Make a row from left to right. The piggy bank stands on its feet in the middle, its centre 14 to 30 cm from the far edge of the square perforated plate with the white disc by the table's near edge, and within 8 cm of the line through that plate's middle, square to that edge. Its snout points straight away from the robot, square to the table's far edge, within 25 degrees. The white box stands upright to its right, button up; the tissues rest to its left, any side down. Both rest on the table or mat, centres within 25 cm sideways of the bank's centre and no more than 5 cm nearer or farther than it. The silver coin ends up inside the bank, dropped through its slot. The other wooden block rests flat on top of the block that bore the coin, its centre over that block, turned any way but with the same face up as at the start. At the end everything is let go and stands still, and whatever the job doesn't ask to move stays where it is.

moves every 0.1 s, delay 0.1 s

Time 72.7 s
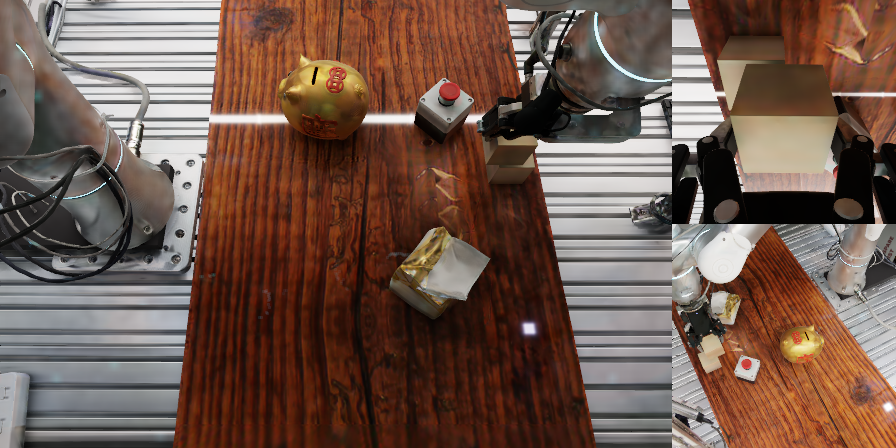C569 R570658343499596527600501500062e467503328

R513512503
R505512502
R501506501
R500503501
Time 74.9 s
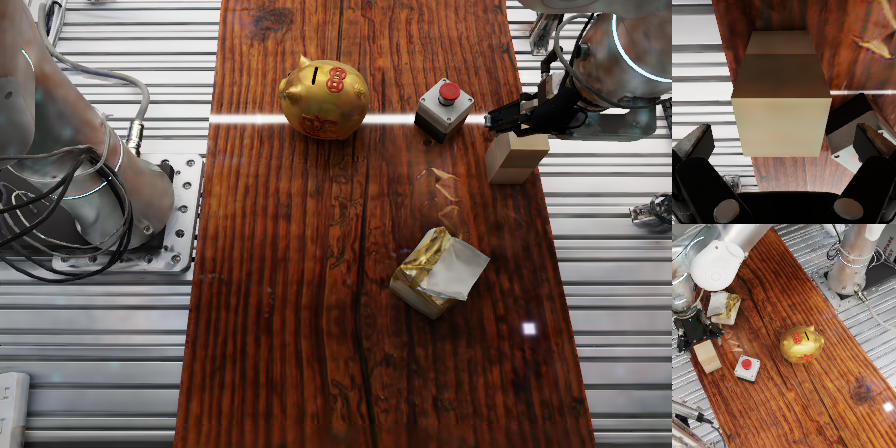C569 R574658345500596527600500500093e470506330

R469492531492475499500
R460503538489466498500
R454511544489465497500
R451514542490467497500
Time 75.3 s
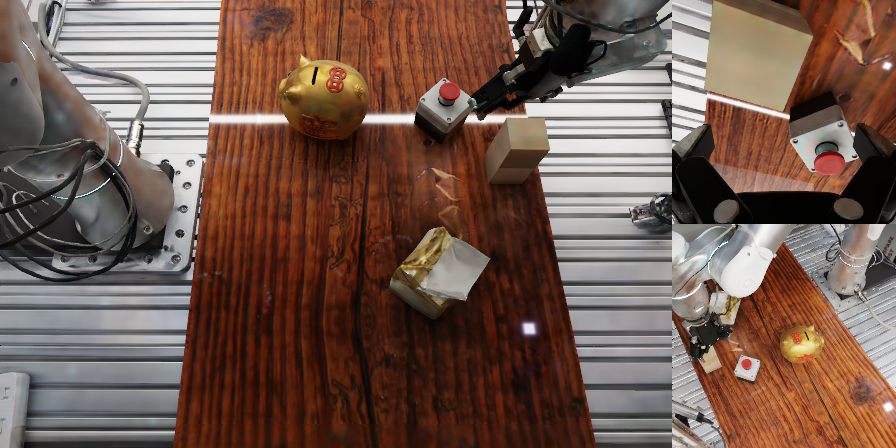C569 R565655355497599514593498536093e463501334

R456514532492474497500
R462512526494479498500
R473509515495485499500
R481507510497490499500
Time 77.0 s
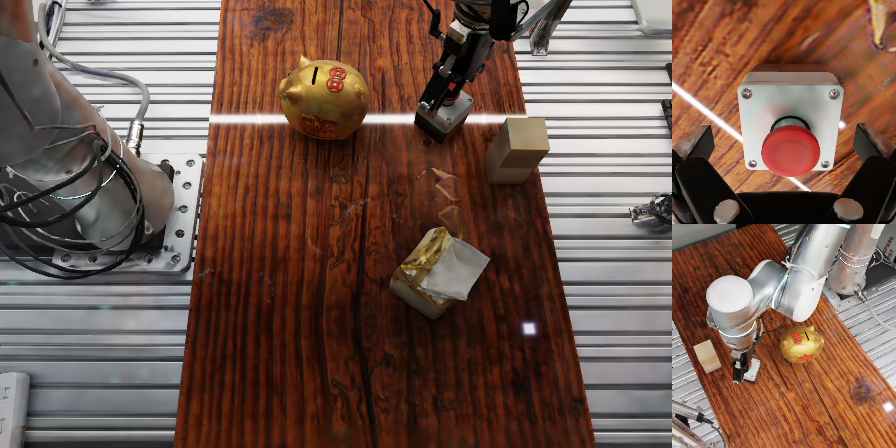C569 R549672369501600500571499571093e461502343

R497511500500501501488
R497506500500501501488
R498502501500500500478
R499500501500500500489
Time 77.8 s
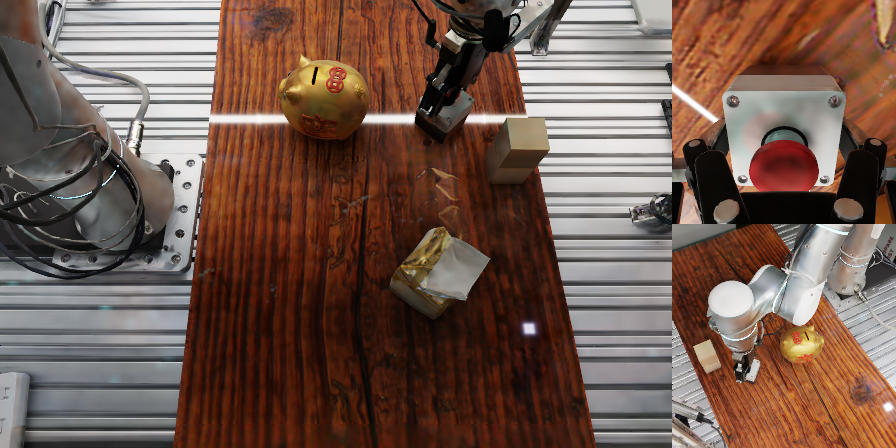C569 R548675369500600500571500571073e463504345

R500496500500500500460
R500494500500500500460
R501489500500500500460
R501484500
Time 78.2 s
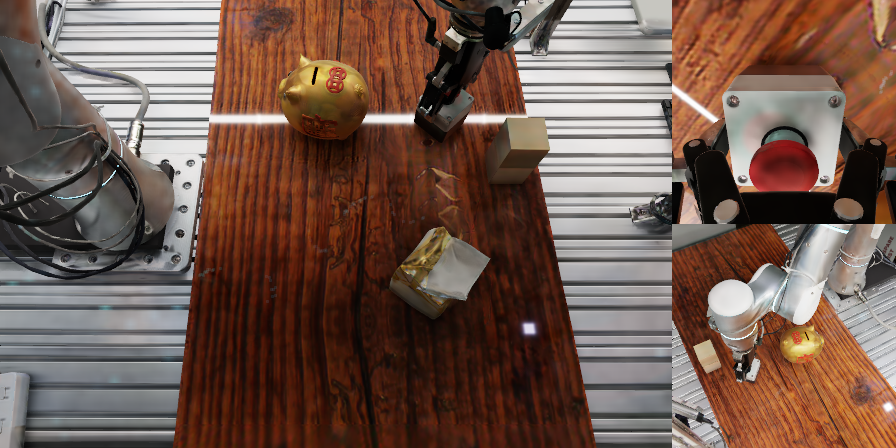C569 R547674369499600500571500571073e462503344

R503487501
R504493502
R502498500
hold
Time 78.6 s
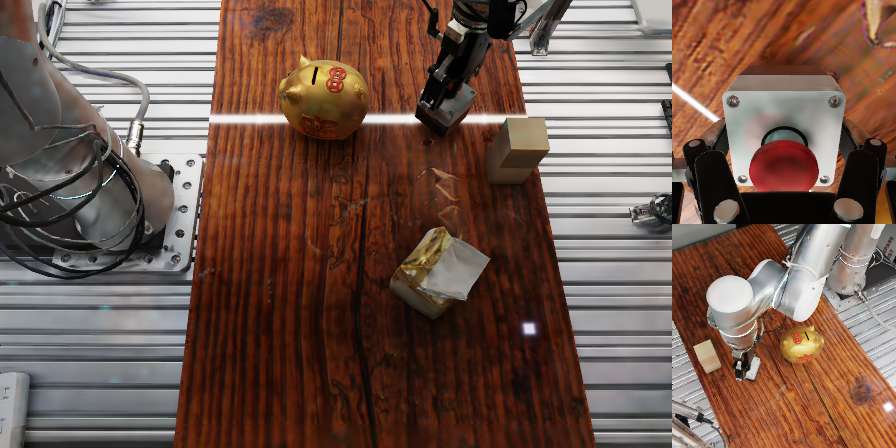C569 R548671369500600500571500571073e460501342

hold
R497497492
R493494484
R485489468
R480486458
R475483447
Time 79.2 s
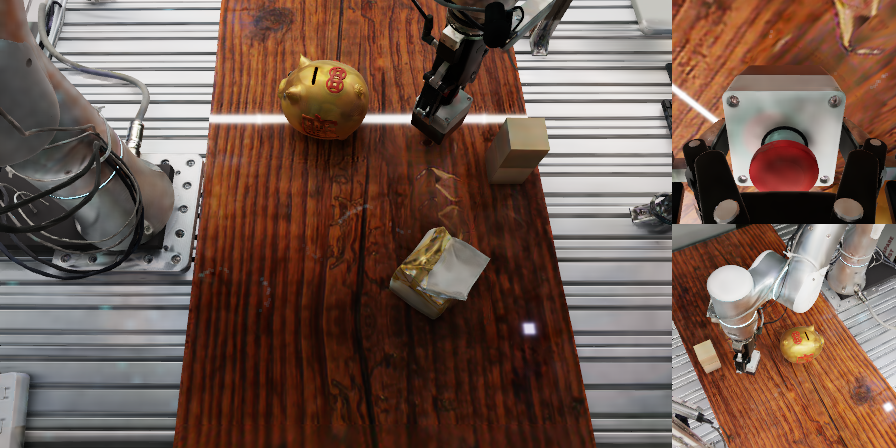C569 R544668362500600500570500571073e456498339

R471482442
R469481440
R468481440
R468480440
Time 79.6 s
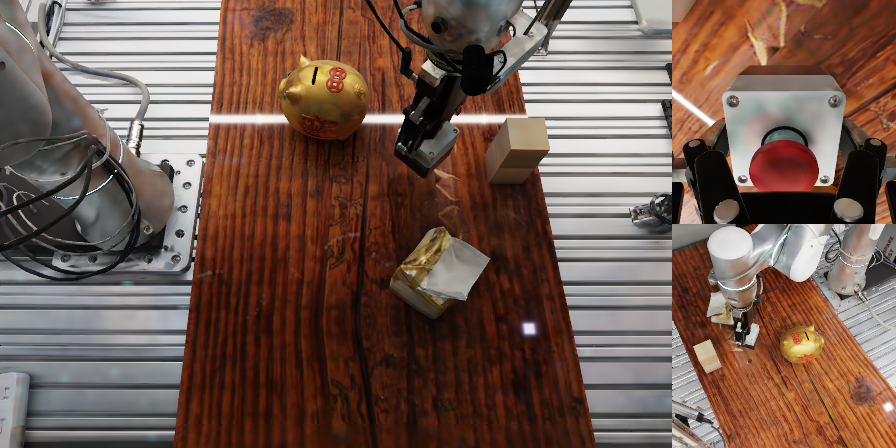C569 R534660341500600500570500572073e443492328

R469480440
R470481441
R470481441
R469486440
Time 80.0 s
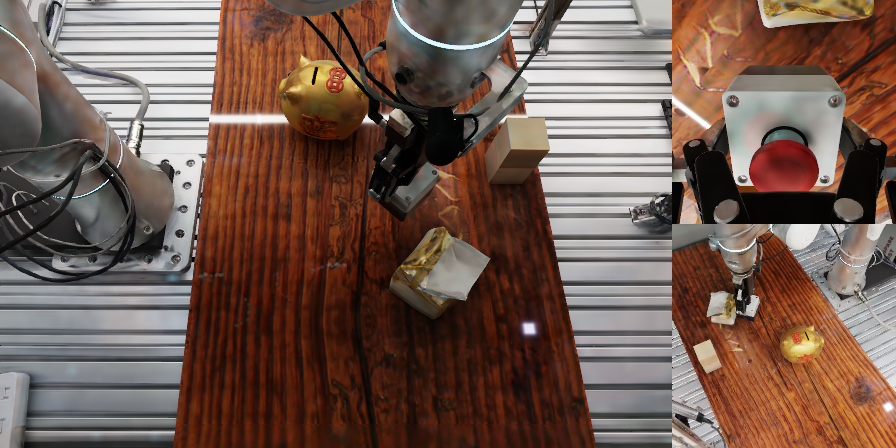C569 R523653318500600500569500572073e428488319

R469491440
R468505441
R468515441
R468530445
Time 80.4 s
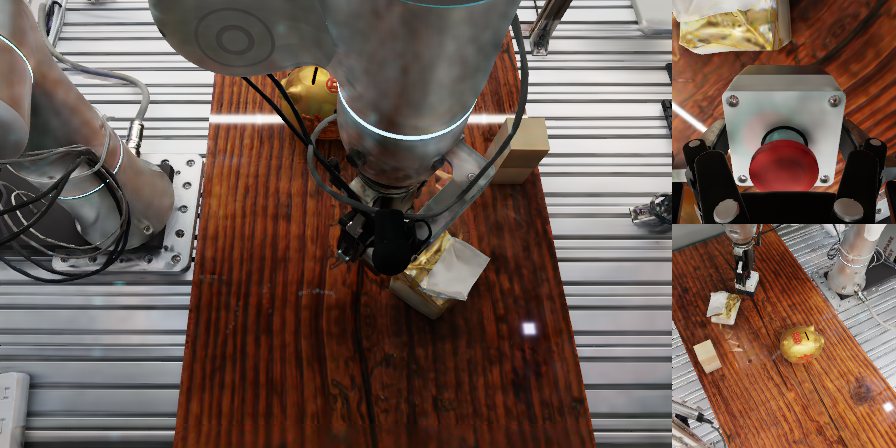C569 R513651296501600500569499572073e419487314

R469540449500503501490
R469545458500503502490
R471543462500503503490
R480535475500502503490
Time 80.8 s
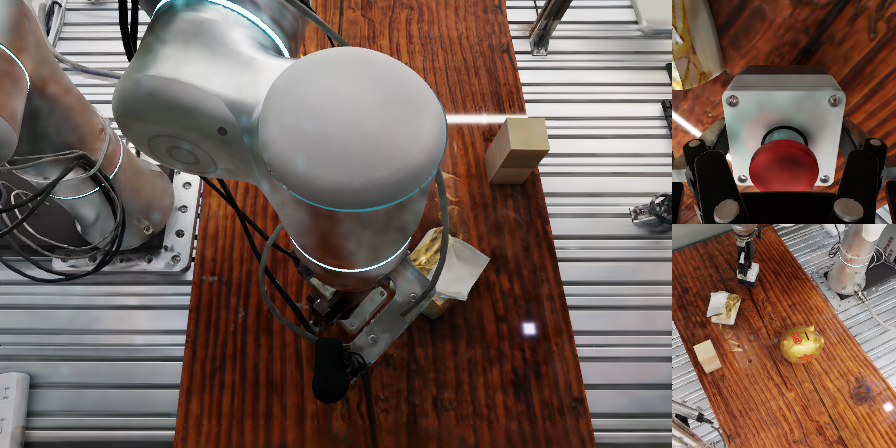C569 R504664278502600500570498572073e429488314

R488528485
R497519495e523508494
R498514499e516506494
R500507502
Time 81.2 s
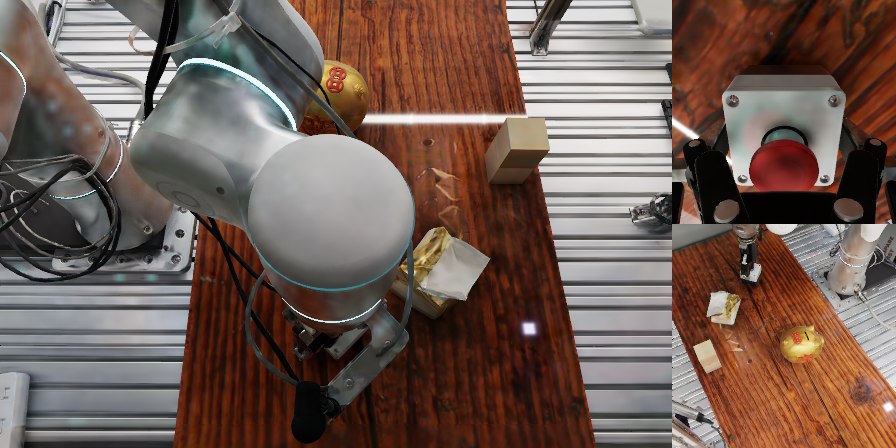C569 R500674272500600500571500570073e442491313

R500503501
hold
hold
R501500500500500499522
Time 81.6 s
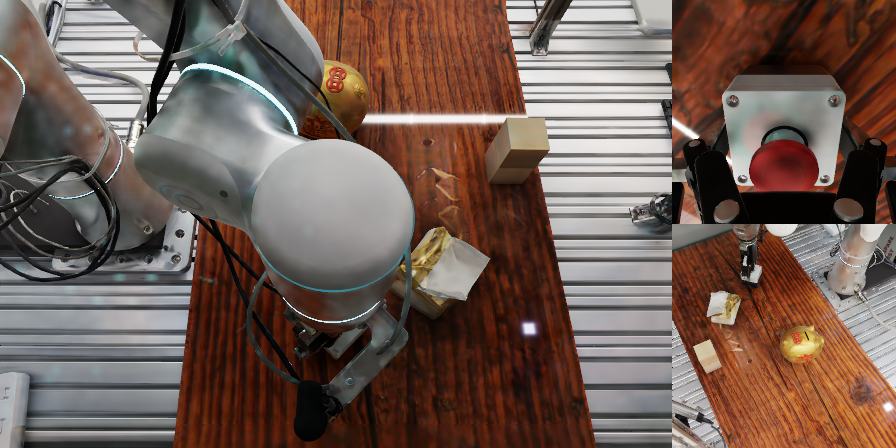C569 R500675273500600500571500571073e443492313

R501500500500500499521
R499500500500500500522
R499500500500500500517
hold
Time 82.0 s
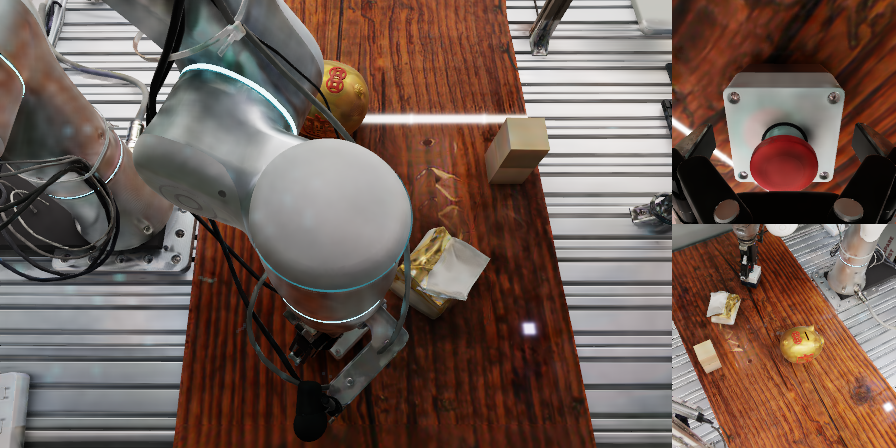C569 R500675273500600500571500571093e443492313

hold
hold
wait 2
R500490500
R500481500
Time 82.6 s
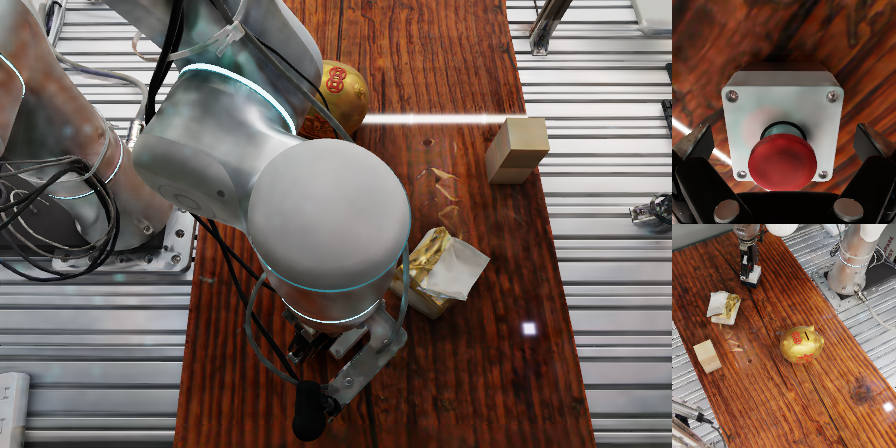C569 R499674273500600500571500571094e440491313

R501468508500499500500
R501461516500498500500
R502467524500478498500
R501477529500460498500
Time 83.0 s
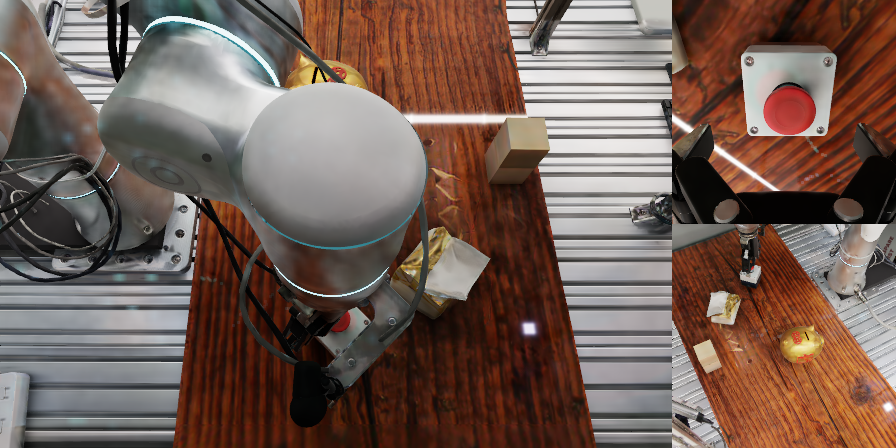C569 R499663277499600500566501575094e427488313

R495488538500456500500
R495492544500455500500
R495494547500455500500
R494494548500455500500
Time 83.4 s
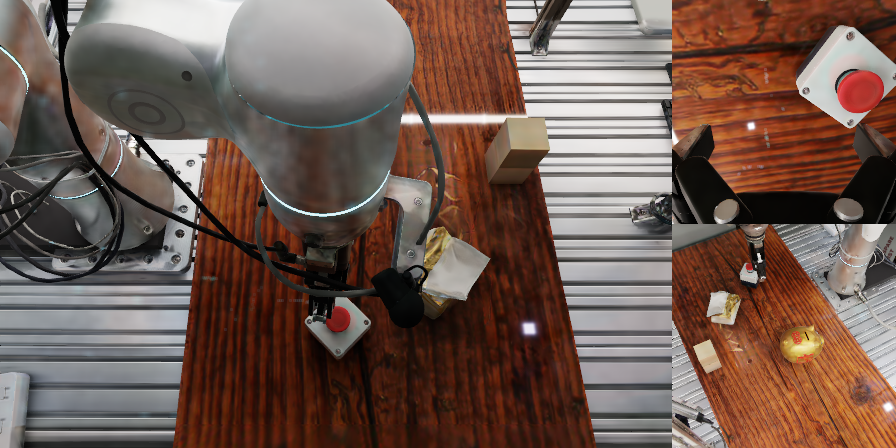C569 R498658291500600500508500600094e413486314

R494494548500454500500
R494494548500454500500
R494495549500454500500e485501503
R494495549500455500500e489501504
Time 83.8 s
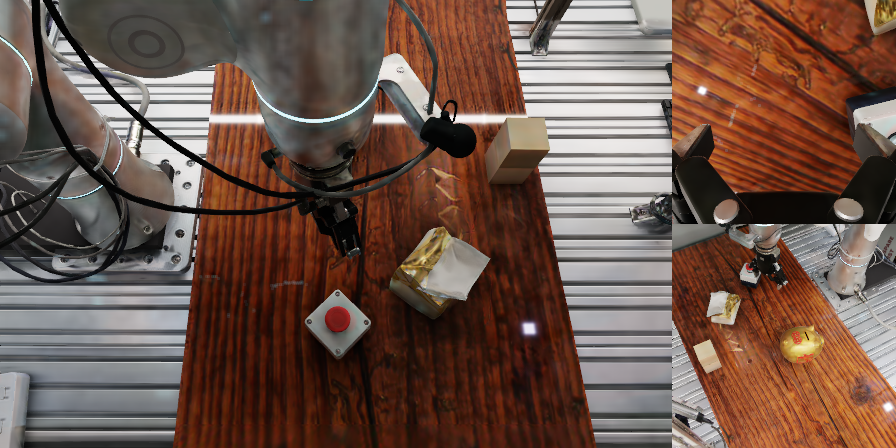C569 R495656311500600501438499578094e405487313

R496495550499455500500
R497495550500454500500
R496496550500454500500
R496496549500455500500
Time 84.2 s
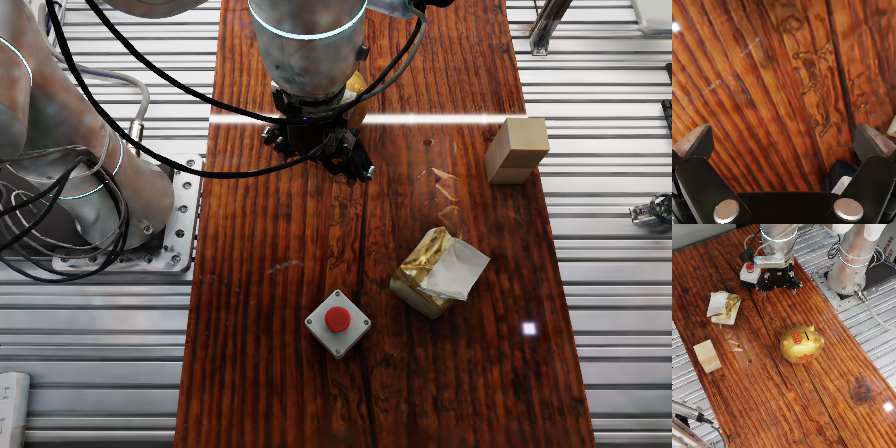C569 R493654327499600500405499531094e402487313

R496497549500454500500
R496498549500455500500
R495499549500455500500
R494499549500454500500
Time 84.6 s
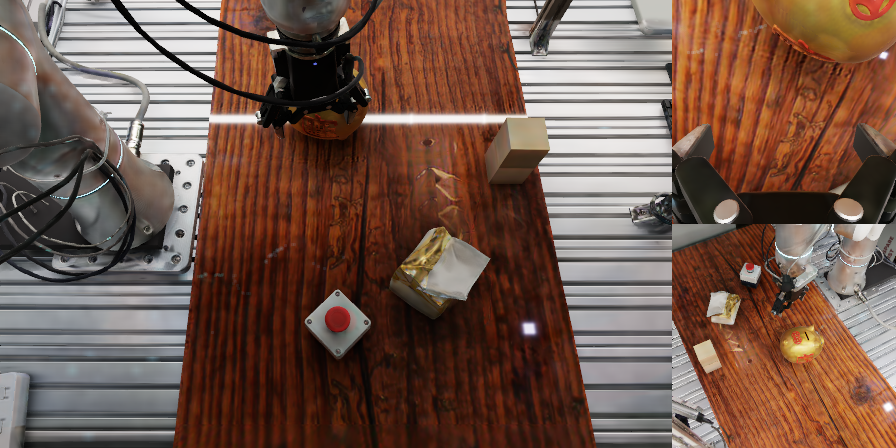C569 R491654347499600500409499459094e405487313

R495498550500454500500
R495498550500455500500
R496498545500460500500
R497499540500465500500
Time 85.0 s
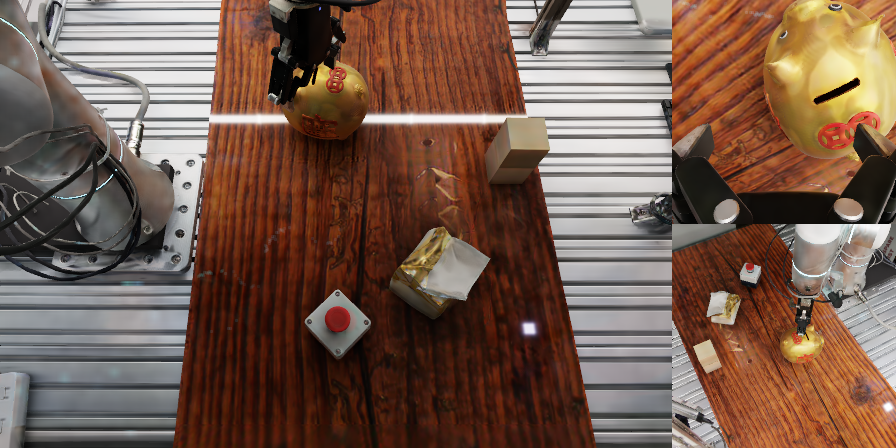C569 R489653362500600499446499416094e409487314

R498499529501476500500
R498500521501485500500
R499500511500493500500
R499500505
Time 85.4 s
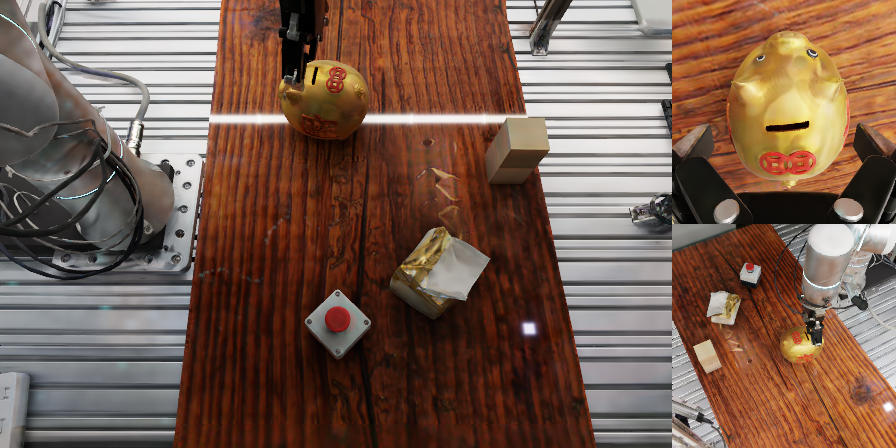C569 R488653372500600500474500403094e413487316

R500500502
hold
hold
R500508501
R500516501
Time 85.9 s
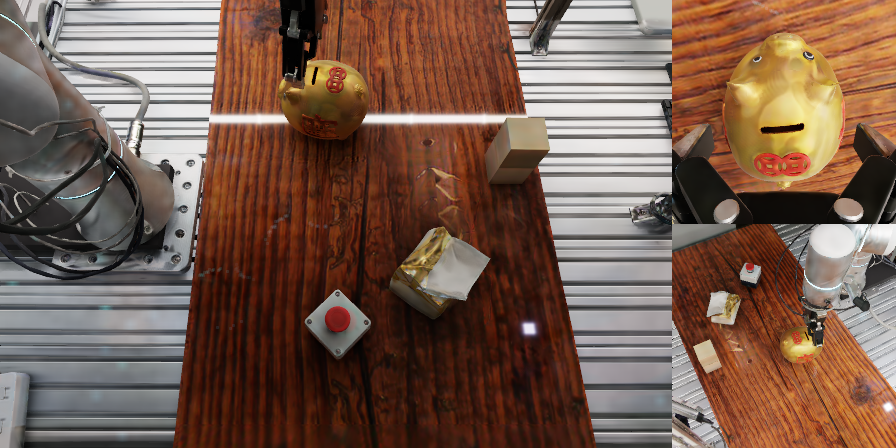C569 R489653373500600500475500403094e415487316

R497522498
R495523496
R495519496
R494516497
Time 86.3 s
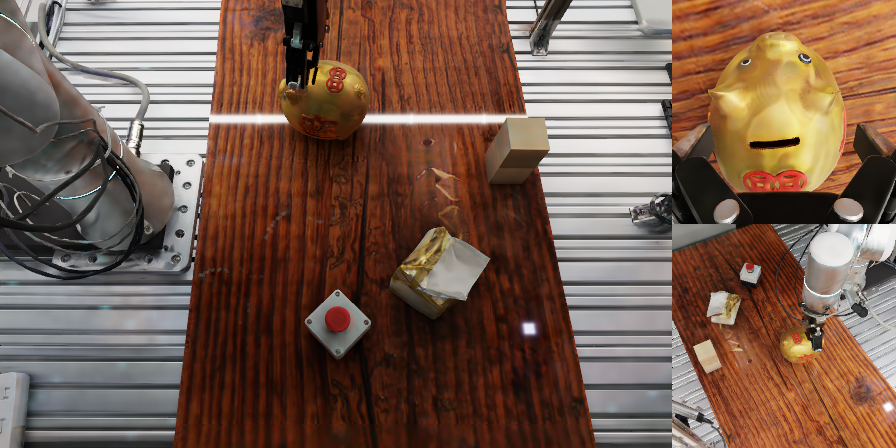C569 R489660374500600500476500403094e421487320

R490510499
R485506500
R485503502
R486501503
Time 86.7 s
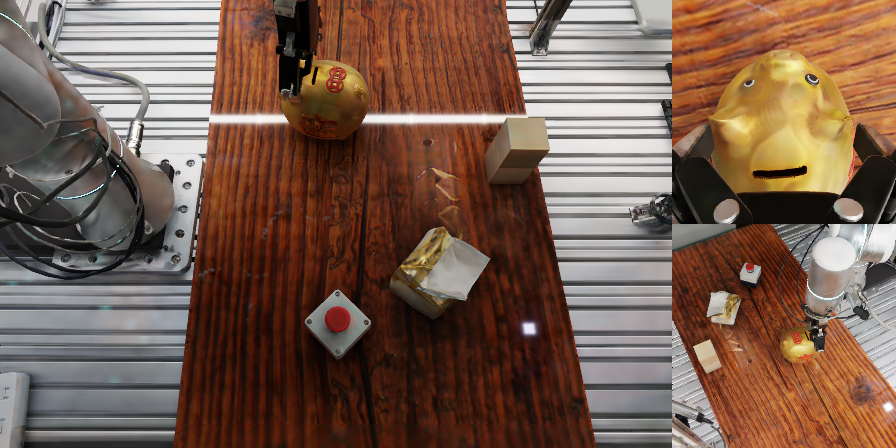C569 R485663374500600500475500403094e423487322

R492500502500500500491
R496499501500500500491
R499499500500500500475
R499499500500500500478
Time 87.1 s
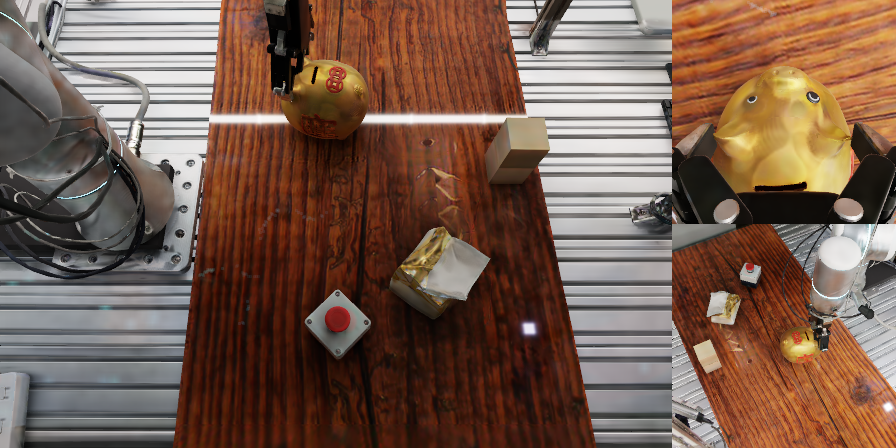C569 R483663374500600499475499403091e422487321

R500497500500500500460
R500495500500500500460
R501488501501500499460
R502483502
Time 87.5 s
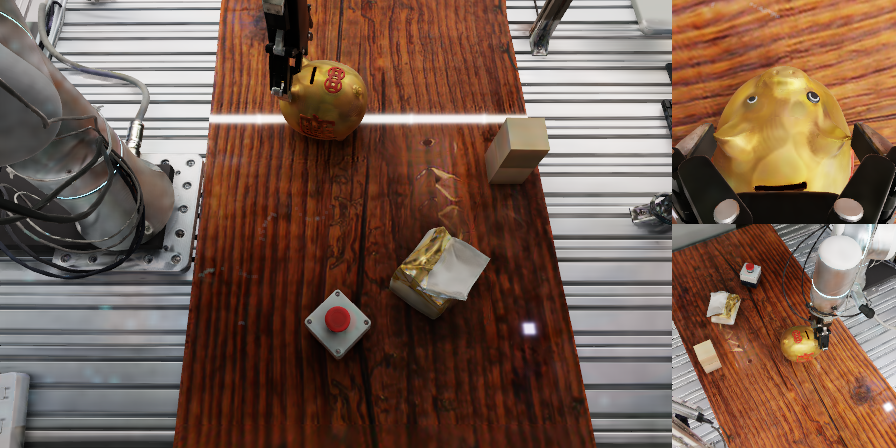C569 R482662374499600499476499403091e420487320

R503487503
R503493504
R501498501
hold
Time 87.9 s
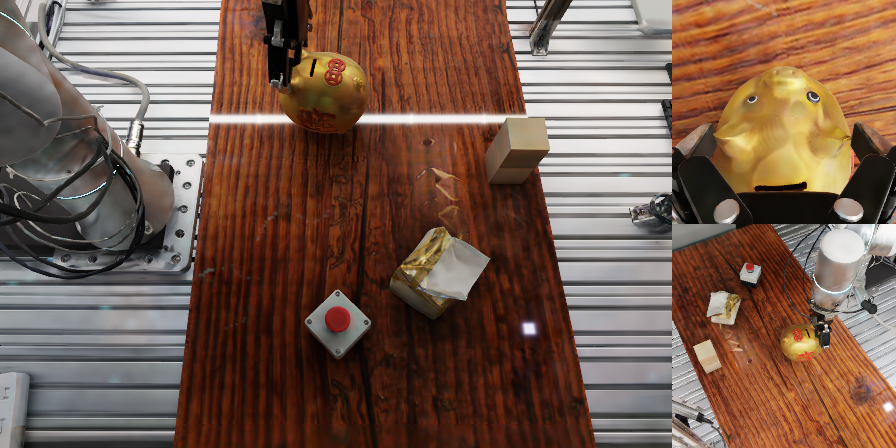C569 R482658374500600500476500403091e416487317

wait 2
R504500494500509500490
R507500489500518500490
R512500479500532501490
R515499472500541501490
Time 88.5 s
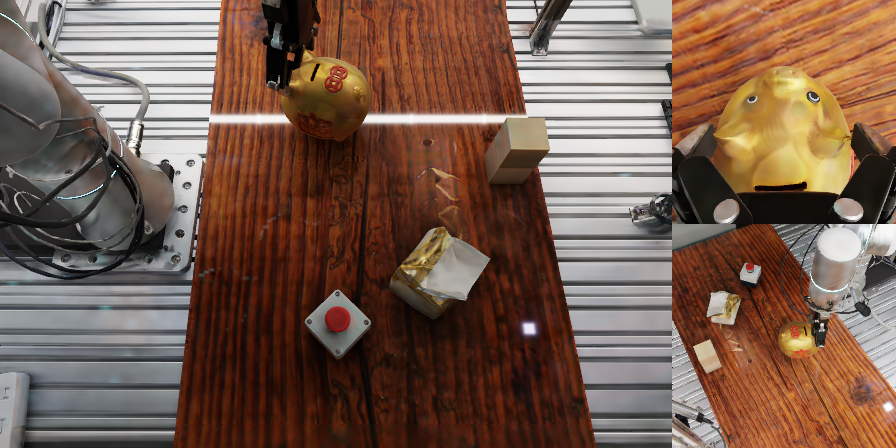C569 R484658372500600500457500410091e416487317

R519499468500545500490
R520498468500547499490
R519499466500547500490
R519500466500546500490
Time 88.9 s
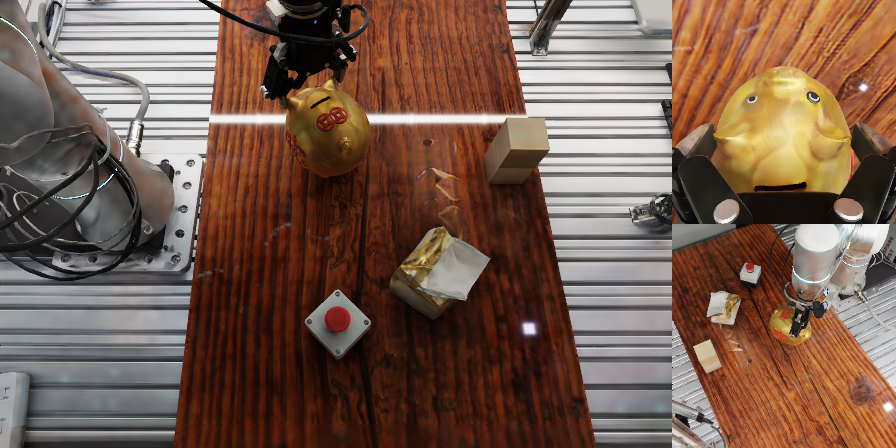C569 R491658359500600500407500463091e415487316

R519500466500547500490
R519500467500547500490
R519499467500547500490
R519500467500547500490
